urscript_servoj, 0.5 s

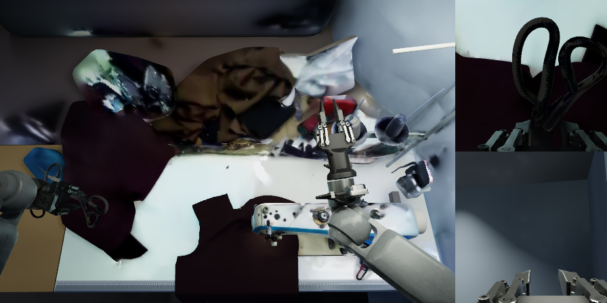R joints 35 11 -78 124 75 21 41, 609 -255 563, 96 14 24, 14 -99 0, 32. L joints 108 5 -81 -100 -6 -7 77, 429 440 297, 20 -17 -96, -92 31 -25, 33. Camera 153 -5 1297, 40 0 -91, 1 -100 0
servoj([0.6147, 0.1881, -1.3565, 2.1665, 1.3018, 0.3648, 0.7151]) # right
rq_move(162) # right
servoj([1.8913, 0.0858, -1.4148, -1.7444, -0.1022, -0.1267, 1.3509]) # left
rq_move(161) # left

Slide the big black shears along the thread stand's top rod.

rq_move(165) # right
servoj([1.8767, 0.2912, -1.4939, -1.7346, -0.4188, 0.0616, 1.2987]) # left
rq_move(255) # left
